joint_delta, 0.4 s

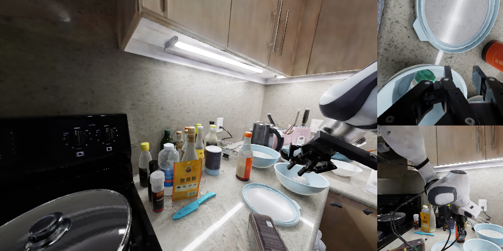R joints -43 -1 21 -144 40 159 11, 494 -192 138, 38 8 -92, 84 38 38, 33. Camera 378 394 393, 81 -54 -21, -55 -84 3

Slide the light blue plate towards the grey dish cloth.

R513521496478700435226501
